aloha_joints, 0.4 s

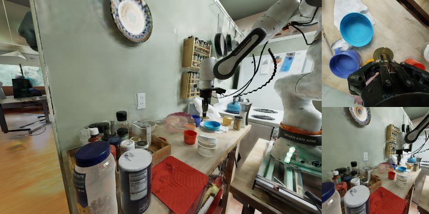R joints 47 -14 -38 -152 -14 139 -12, 398 73 135, -2 -3 -100, -54 84 -1, 11. Camera 51 766 333, 73 -65 -21, -66 -75 2
[0.829, -0.244, -0.662, -2.654, -0.251, 2.426, -0.212, 0.13]

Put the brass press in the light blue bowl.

[0.677, -0.282, -0.807, -2.736, -0.327, 2.519, -0.292, 0.00]
